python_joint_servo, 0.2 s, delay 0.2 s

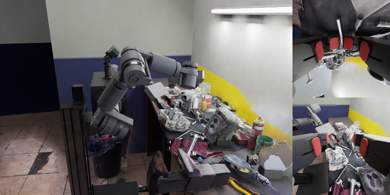R joints 59 69 104 84 41 59 -98, 521 -12 306, 21 86 -47, 97 -24 0, 106. L joints 16 38 -33 -118 102 -64 -17, 538 171 18, 50 -56 -66, 75 66 1, 2. Torso joints 580. Base. Head 0 45. Camera 101 -1324 724, 14 93 -34, 99 -15 0
right.servo_j([1.032, 1.199, 1.816, 1.467, 0.721, 1.037, -1.707])
right.gripper.move(0.106)
left.servo_j([0.287, 0.663, -0.568, -2.054, 1.782, -1.124, -0.299])
left.gripper.move(0.002)
torso.move(0.580)
base.move(0.000, 0.000, 0.000)
head.move(0.000, 0.785)

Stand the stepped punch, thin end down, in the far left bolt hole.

left.servo_j([0.359, 0.571, -0.701, -1.965, 1.548, -1.035, -0.013])
left.gripper.move(0.000)
base.move(0.000, 0.000, -0.006)
head.move(0.000, 0.786)
